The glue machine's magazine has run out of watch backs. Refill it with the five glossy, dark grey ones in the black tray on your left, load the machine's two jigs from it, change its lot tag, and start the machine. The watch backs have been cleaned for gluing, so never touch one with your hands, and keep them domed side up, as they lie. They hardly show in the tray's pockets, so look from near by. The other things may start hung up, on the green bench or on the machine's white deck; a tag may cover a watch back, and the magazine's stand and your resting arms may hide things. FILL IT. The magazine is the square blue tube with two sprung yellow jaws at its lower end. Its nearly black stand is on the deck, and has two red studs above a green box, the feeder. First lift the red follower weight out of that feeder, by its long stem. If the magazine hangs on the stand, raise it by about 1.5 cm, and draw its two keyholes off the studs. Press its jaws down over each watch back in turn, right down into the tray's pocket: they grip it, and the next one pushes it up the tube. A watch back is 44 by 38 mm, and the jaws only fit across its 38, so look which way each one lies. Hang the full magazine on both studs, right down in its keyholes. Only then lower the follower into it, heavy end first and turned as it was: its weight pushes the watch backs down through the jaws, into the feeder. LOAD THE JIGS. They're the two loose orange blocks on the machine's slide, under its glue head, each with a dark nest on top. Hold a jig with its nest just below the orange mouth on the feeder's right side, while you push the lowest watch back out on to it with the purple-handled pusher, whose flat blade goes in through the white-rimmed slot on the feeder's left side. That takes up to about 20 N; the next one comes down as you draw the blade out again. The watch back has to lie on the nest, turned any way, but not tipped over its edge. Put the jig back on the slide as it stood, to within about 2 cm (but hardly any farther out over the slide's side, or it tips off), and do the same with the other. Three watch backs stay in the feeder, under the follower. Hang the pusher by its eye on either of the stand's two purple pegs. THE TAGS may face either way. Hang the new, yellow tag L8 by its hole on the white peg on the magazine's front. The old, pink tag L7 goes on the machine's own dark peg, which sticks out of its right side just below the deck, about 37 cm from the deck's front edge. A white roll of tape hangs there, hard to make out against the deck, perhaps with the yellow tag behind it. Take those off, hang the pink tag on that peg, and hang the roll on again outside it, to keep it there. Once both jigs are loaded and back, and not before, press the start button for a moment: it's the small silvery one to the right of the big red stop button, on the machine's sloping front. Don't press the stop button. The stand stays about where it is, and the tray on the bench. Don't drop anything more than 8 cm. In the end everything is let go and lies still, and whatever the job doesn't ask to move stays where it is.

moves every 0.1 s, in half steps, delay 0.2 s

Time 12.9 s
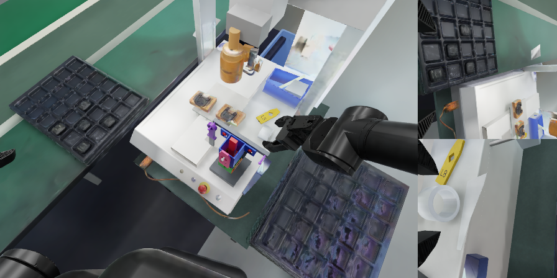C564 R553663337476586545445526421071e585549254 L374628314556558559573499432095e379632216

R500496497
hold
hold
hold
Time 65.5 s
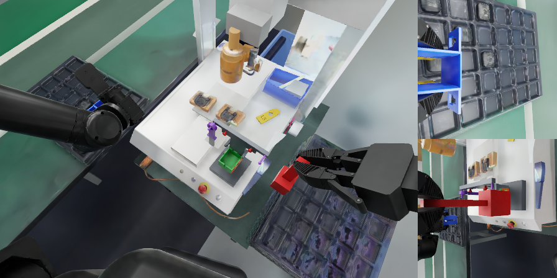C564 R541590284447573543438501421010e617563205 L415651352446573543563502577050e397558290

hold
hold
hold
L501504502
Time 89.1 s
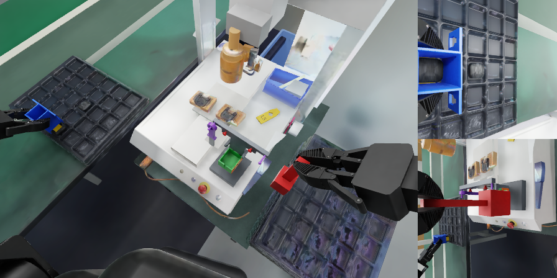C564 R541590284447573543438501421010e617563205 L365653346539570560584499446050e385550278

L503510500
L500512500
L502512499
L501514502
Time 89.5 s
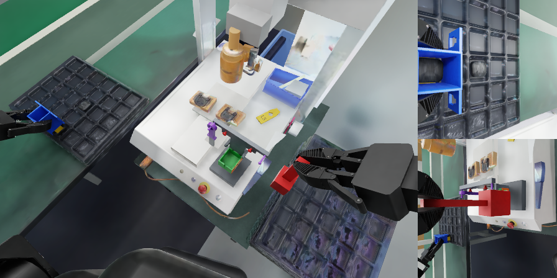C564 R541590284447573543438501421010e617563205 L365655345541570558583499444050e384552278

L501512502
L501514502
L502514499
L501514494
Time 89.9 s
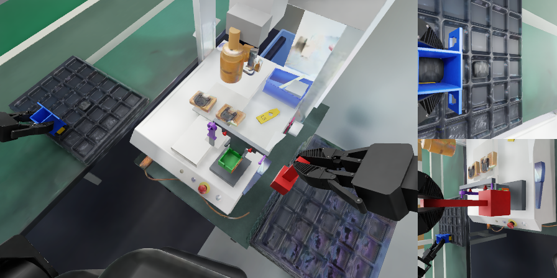C564 R541590284447573543438501421010e617563205 L365658346541570559583499444050e384554279

L500512490497500500490
L499512488
L500510490
L499510488497500500490
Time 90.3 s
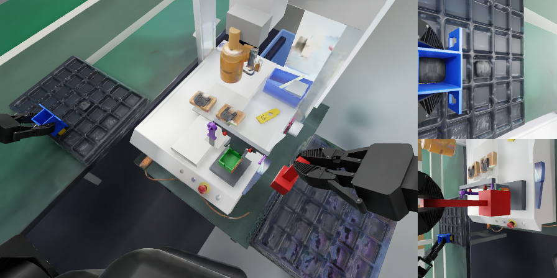C564 R541590284447573543438501421010e617563205 L365660345541570559583499444050e383556279

L500512486
L500512486
L500514486494498499490
L498514484493498500490
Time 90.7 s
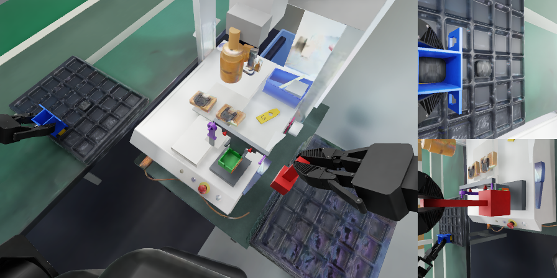C564 R541590284447573543438501421010e617563205 L365660345541570559582500443050e383556279

L499516481492498499490
L498518480492498499490
L498518480494498499490
L498518480494498499490
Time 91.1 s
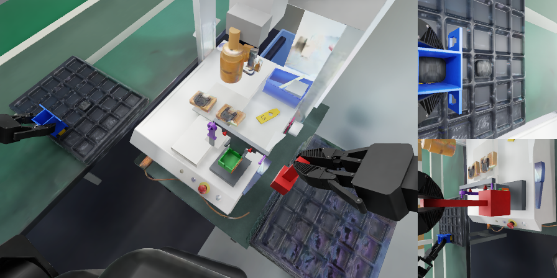C564 R541590284447573543438501421010e617563205 L365660345541570558583499444050e383556279

L498518480494498499490
L500512486
L500506493497500500490
L499506491
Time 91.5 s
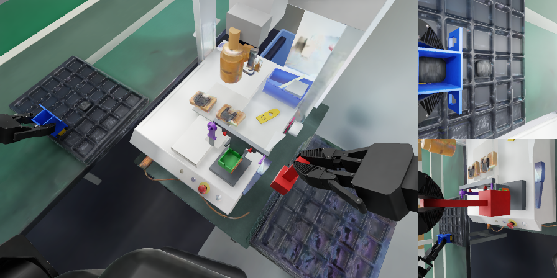C564 R541590284447573543438501421010e617563205 L365660345541570559583499444050e383556279

L500506490
L500508490
L500508490
L500508490
L500508490
L499508491
L499506491
L499506491
L499506491
L500506493
L500506493
L499506491
L499500498
L501494504500500500490
L501484504
L500472503
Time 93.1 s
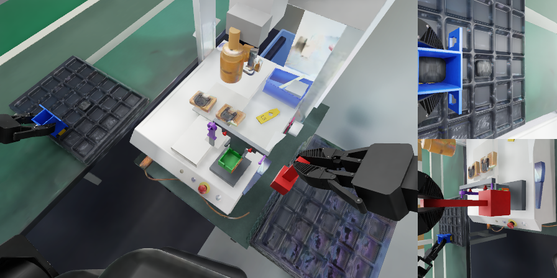C564 R541590284447573543438501421010e617563205 L365660345541570558583499444050e383556279

L500464507
L500464507
L500466507
L499476506
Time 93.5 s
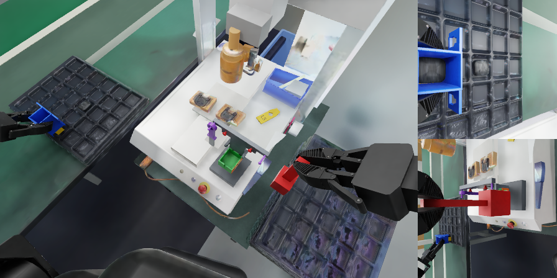C564 R541590284447573543438501421010e617563205 L365656345541571558582498443050e384553278

L499488506
L501494504
L502494506
L500494507
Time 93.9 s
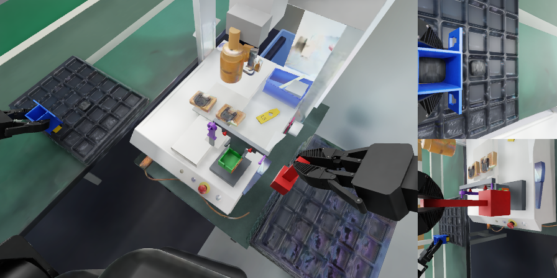C564 R541590284447573543438501421010e617563205 L365653345541571558583499444050e385550278

L500494507
L501494504
L501494504
L500496503
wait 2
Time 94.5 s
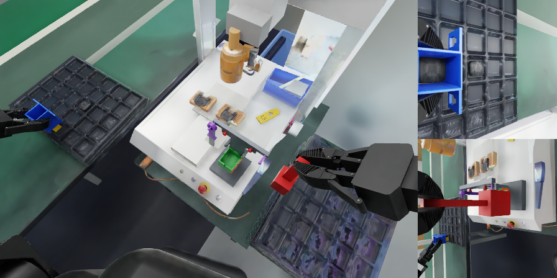C564 R541590284447573543438501421010e617563205 L365652345541570558583499444050e385550278

L506498518e506502505
L523498560502498503490e522502521
L553498602e541504537
L579500621500498500490e551508544
L588506609e549510541
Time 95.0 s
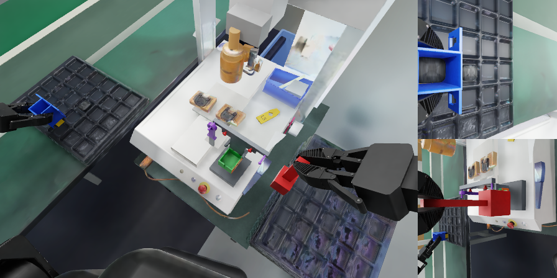C564 R541590284447573543438501421010e617563205 L368652353539570559583500445050e388550281

L570508570499500498490e534510527
L531508527e515506511
L505506504
L499504498
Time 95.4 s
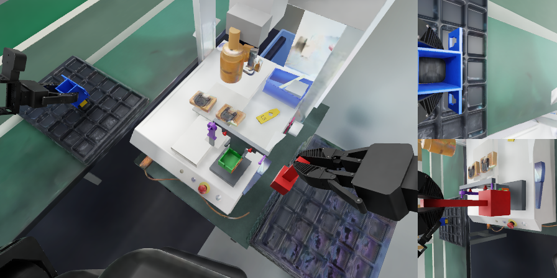C564 R541590284447573543438501421010e617563205 L381652371539570560584500446050e396552287

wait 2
L499506498
L500512500
L500514500
L500512500
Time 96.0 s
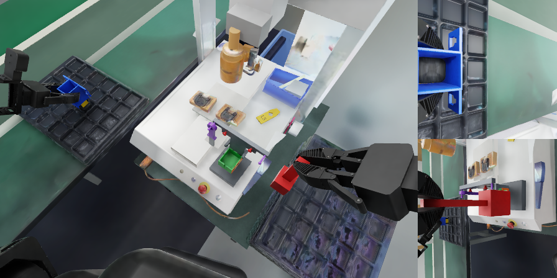C564 R541590284447573543438501421010e617563205 L382653371539571559584500446050e396552288

L500512500
L500514500
L501514502
L501514502
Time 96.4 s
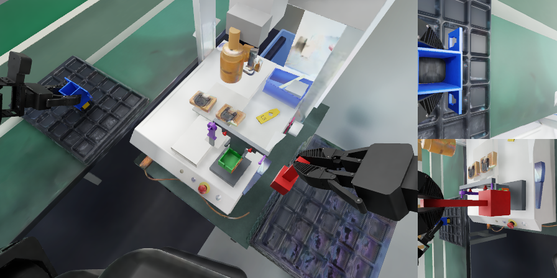C564 R541590284447573543438501421010e617563205 L382656371538571559584500446050e396554288

L502516499
L502516499
L500510497
L498510494
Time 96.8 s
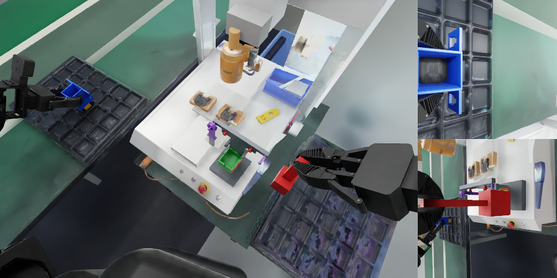C564 R541590284447573543438501421010e617563205 L382658372539570560584500446050e396556289

L499512491497498500490
L497512490
L498512487
L498514487
